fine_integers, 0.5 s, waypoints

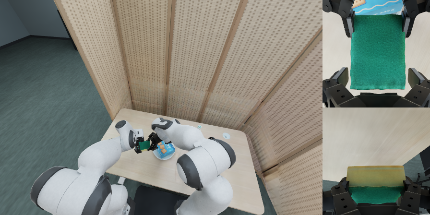R 387 74 176, -18 66 -73, -97 -26 0, 60. L 370 135 180, 6 -25 -97, -97 -25 0, 85. Camera -99 -39 1129, 69 2 -72, 5 -100 2
38691,7432,17615,-20343,15677,8080,5951,37039,13541,17960,23447,-18111,3071,8491

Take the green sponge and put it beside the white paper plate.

38691,7345,17569,-20354,15676,8060,1954,36749,14984,22107,23462,-18115,3034,8500
